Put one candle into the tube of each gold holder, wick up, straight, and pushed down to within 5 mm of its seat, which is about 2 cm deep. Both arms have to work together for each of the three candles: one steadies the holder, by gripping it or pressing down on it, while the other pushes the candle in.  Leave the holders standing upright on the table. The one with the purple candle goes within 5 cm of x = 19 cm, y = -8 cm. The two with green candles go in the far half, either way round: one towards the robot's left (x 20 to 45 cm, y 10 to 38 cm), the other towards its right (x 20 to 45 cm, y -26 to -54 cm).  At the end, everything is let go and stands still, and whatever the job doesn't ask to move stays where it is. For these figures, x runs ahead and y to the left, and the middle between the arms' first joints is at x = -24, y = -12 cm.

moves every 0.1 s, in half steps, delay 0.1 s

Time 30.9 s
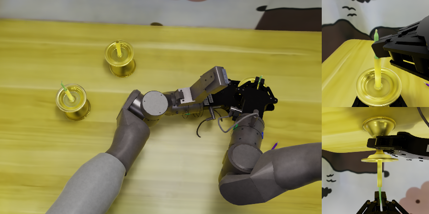C571 R551708337530544585406500533005e584619273 L554733336595523519520500402032e454688256

R498498498500500500517 L498496500502500498517
R498496496 L496488502
R493490486498498502500 L480488499
R490484479 L468488496
R488478469494498502508 L439486492502498496500e430520479
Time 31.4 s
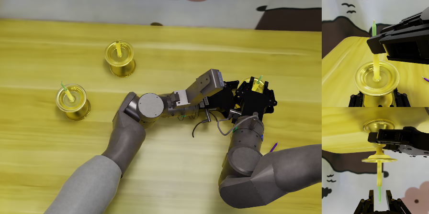C571 R550707334529545585405500533024e585618273 L551735335595524519519500402051e450690254

R485476461490496505508 L419484488504496496500e412522468
R489488461474500508506 L397492495508482499500
R493504462459506511500 L390488506510468497500
R496508476453510515500 L392486510508460495500
R501512486451510515500 L399486511504458496500
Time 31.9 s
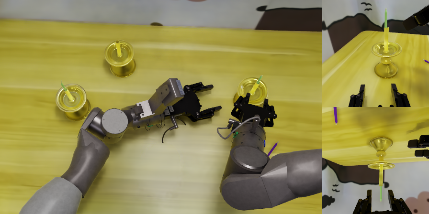C571 R548708324527566570406504533031e592614269 L527734336591523536536503407051e431696242

R512516493451512517500 L408486508502458494500
R514518493451512519500e527490482 L412486508502456494500
R519522491451512519500e519492485 L416488506500456494500e490518416
R524518492453510519500 L420488504497456492500e502516420
R527524488451512521500 L422486505497452492500
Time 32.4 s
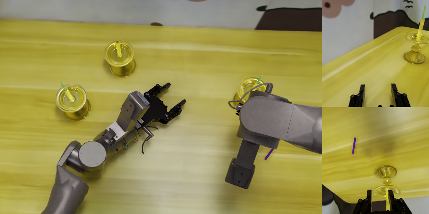C571 R550715317519594529408507538031e600615265 L503734338571521568569502428051e422701222

R527530484452514523500 L424486503498452494500
R533538482452516525500 L428486503498454494500
R537544481454516525500e499534508 L428488505496452496500
R546554477456518527500e499542508 L429486515498450498500
R550560474458520529500 L427484523500450498500
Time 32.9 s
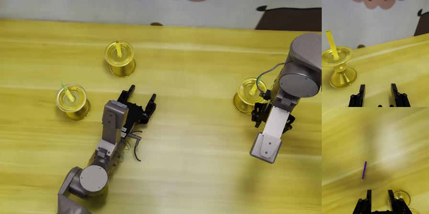C571 R557724311497599484410505544031e602622265 L483735340536524590593498463051e427703208

R546556475466520524500 L436486535500460500500
R540552477475518518500 L447484540500468502500
R527536482485512513500 L461482537502476502500
R521524488491508509500 L474482528504484500500
R512510495494504504500 L487488517502492498500
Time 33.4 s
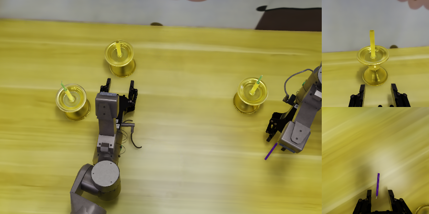C571 R565735305476590463416500554031e602634266 L470734346508525596600501492051e435705207

R506504500 L495488510
L499488508
L499488508
L498488506
L498490504
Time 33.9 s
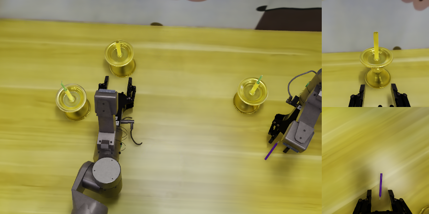C571 R566736305475589461417501555031e602635266 L469733347506525597600500494051e436705209

L498494502
L500494502
hold
hold
hold
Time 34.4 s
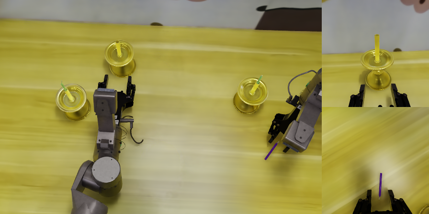C571 R566736305475589462417500556031e602635266 L469732348506525597600500494051e437705209

hold
R498504500500502500488 L500500504
R498508498500502500488 L501502510
R496512498500502500492 L501502512
R496512496 L501504512
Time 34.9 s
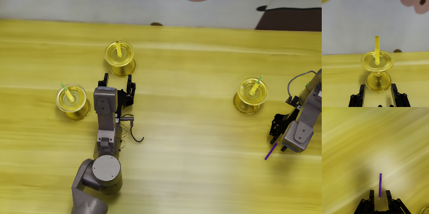C571 R566736305474589462417500556021e602636266 L469732349505525597600500494051e437705210

R496512496 L501504512e487498519
R496510496 L501504512e485498519
R496512496500502500500 L503502512
R496512496 L505502512
R496512496 L503504512
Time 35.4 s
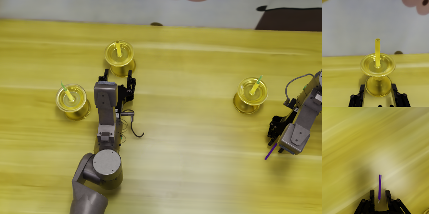C571 R565739304474589462418500557021e602637266 L469732352505525597600500495051e436705214

R498514498 L505504512
R500512500 L505504512
R500510500 L505502512e491498517
R498510500 L503502512e489496517
R500510500 L503502512
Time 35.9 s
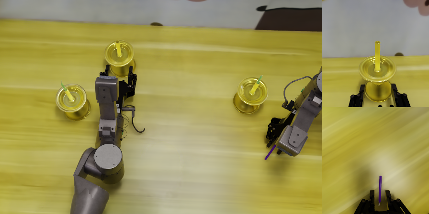C571 R565741304474589462418500557021e601638266 L469732355505525597600499495051e436705217

R500508500 L503504512
R500508498 L503504512
R500500500 L500500500
L500500500
hold
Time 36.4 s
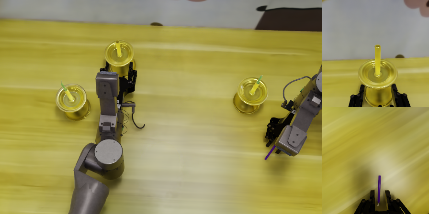C571 R564742304474589462418500557019e601639266 L469732357505524597600500495051e435704219

L500504500
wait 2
R498502498 L501504510
R498502498 L502504522
R498504498500500500490 L502500528
R498506498500500500490 L502500526
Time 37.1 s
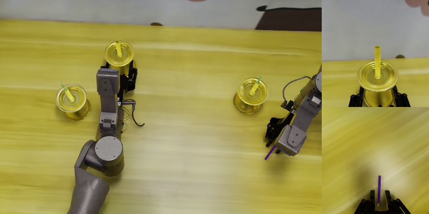C571 R564742304474589462418500557018e601639266 L469733360506525597600500494051e436704221

R500508496500500500491 L501500518502500500485
R500508498 L501500512500500500485
R502508498500500500492 L500500506500500500473e489496513
R502506496500498500494 L500498504500500500481e487496511
R504506496 L500500502500500502488
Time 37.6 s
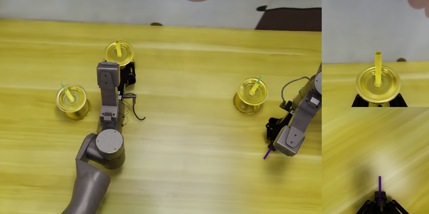C571 R564743305473589463418499557003e600639266 L470733363506525597600499495031e436703225

R504506496 L502500500500500502490
R504506496 L502500500500500500491
R504506496 L502500500500500500491
R504506496
R504506496
R504506496
R504506496
R492494501504496500498 L504498496
R482484507508492499498 L507498491500504500490
R459464515518484501498 L517490481500510500490
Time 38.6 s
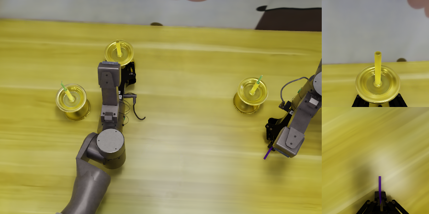C571 R563742305475590464417499555003e601638266 L470733363506525597600500494030e435703225

R444446524526478500498 L522480472500512500490
R420430532536470499498 L531478462502516500490
R410426538544466497498 L537480453502520500490
R402424535548466499498 L536490447500522500490
R404428529550468500498 L536490447500520500490
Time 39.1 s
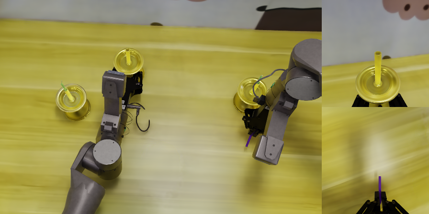C571 R547730312484598487406489534003e601627266 L477729355519525595598500481030e430703220

R409430522550470500498 L536494445500520500490
R413430518550470498498 L538496445500520498490
R415430514552472498498e502482496 L536496445500520498490
R410430508552472500498e498488498 L536496445500520500490
R414434500550474502498 L534496443500520500490
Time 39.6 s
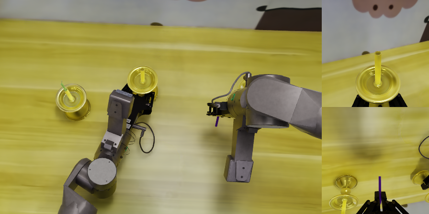C571 R526713319485595529401484502003e601619265 L486728342535525590593500464030e422702212

R416434500550474500498 L534496443500520500490
R415434494552476500498 L532496442500522500490
R417436492552476500498 L532496442502522498490
R423450483552476498498 L526502442500520498490e478490471
R427458483552480498498 L526508440500520500490e480490471
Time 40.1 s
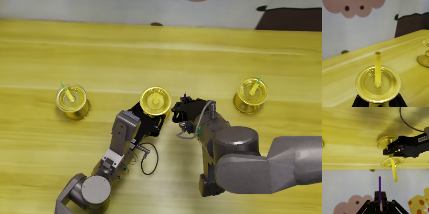C571 R506697320476571566404489476003e595616268 L495728328551524582585500447030e415699207

R444492478544484499498 L515516453500516500490
R461520481536486499498 L510524465500512500490
R485540485520492499498 L503528482498506500490
R495540490508496497498 L499526492
R502526498 L498514498
